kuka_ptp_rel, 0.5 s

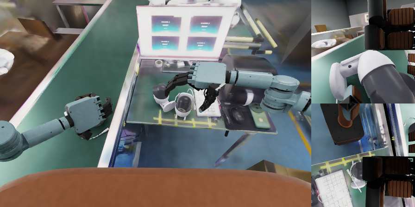R joints 161 -57 0 82 -6 22 -102, 417 -119 261, -16 0 -99, -67 -74 11, 121, tips -78 -50 122, -114 -186 107, -89 -198 103, -14 -81 60, 5 -91 52. L joints -150 -40 -147 -128 -129 -54 140, 419 298 176, 52 72 -47, 82 -56 5, 118, tips -78 57 118, -106 190 104, -81 201 100, -12 82 60, 8 91 52. Torso joints 108. Base. Camera 62 3 692, 62 2 -79, 1 -100 -1

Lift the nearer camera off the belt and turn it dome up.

R: GRIP(123.1)
L: PTP_REL {A1 1.02, A2 0.70, A3 -0.43, A4 1.74, A5 2.02, A6 1.46, A7 -1.76}
L: GRIP(118.7)
